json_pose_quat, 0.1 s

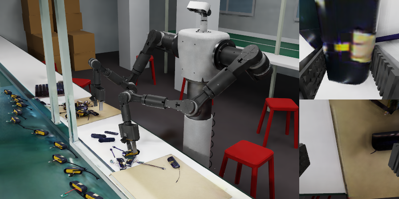R 488 -442 88, 1 -1 -100, -2 -100 0, 80. L 551 91 26, 0 28 -96, 2 -96 -28, 42. Camera 1337 1414 872, -53 -78 -34, -83 56 0
{"right": {"position": [0.488, -0.442, 0.088], "rotation": [0.002, 1.000, -0.011, 0.007], "gripper": 0.080}, "left": {"position": [0.551, 0.091, 0.026], "rotation": [0.144, -0.990, -0.010, -0.001], "gripper": 0.042}}

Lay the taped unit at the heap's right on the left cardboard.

{"right": {"position": [0.488, -0.444, 0.088]}, "left": {"position": [0.551, 0.085, 0.030], "rotation": [0.144, -0.990, -0.011, -0.002], "gripper": 0.000}}
